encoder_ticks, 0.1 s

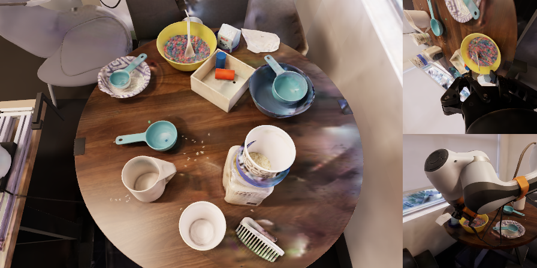R joints 14 42 42 -66 -66 85 47, 663 315 141, 37 -53 -76, 1 82 -57, 55. Camera 669 -330 619, 4 45 -89, 100 -6 1
2204,2521,2522,1301,1300,3012,2585,55

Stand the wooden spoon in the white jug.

2163,2492,2526,1221,1294,3076,2610,40
